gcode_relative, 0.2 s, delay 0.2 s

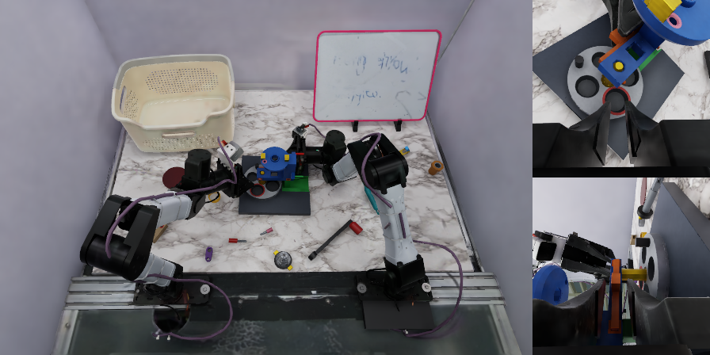R 368 9 76, 3 100 0, 4 0 -100, 28. L 300 96 89, 49 -78 -39, -71 -62 34, 20. Camera -168 55 940, 49 -1 -87, -1 -100 1

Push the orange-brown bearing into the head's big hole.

T1 G91 G1 X-0.3 Y0.6 Z0.2 A0.0 B0.0 C0.0 S29.0
T2 G91 G1 X0.0 Y0.0 Z0.0 A0.0 B0.0 C0.0 S19.4
